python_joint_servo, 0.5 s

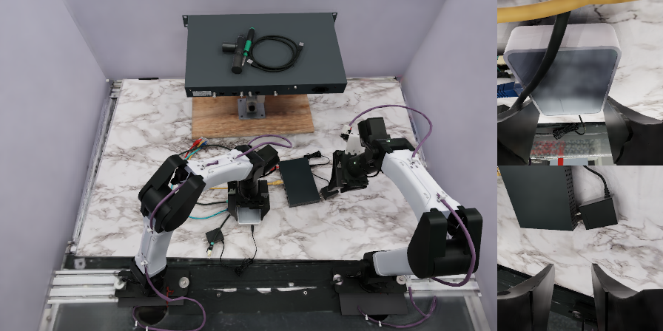R joints 4 79 57 -52 -18 5, 246 -229 113, 23 33 -92, 7 -94 -32, 40. L joints -48 116 79 -55 6 -49, 197 30 24, -10 -2 -99, 2 -100 2, 70. Camera -156 40 965, 49 -1 -87, -2 -100 0
right.servo_j([0.077, 1.385, 0.999, -0.901, -0.306, 0.084])
right.gripper.move(0.040)
left.servo_j([-0.835, 2.022, 1.382, -0.966, 0.101, -0.855])
left.gripper.move(0.070)

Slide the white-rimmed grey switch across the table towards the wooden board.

left.servo_j([-0.813, 2.035, 1.413, -0.941, 0.029, -0.845])
left.gripper.move(0.060)
